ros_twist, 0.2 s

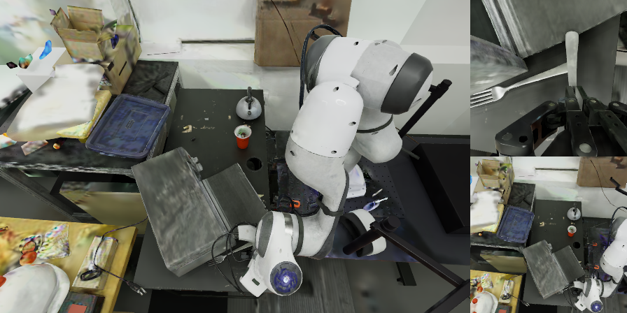R 304 300 75, 12 -36 -93, -99 -12 -8, 8. Camera 369 496 950, 2 -56 -83, -100 -3 0

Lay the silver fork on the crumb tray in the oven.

twist: {linear: {x: 0.059, y: -0.115, z: 0.035}, angular: {x: 0.01, y: -0.35, z: 0.76}}
gripper: {position: 0.000}
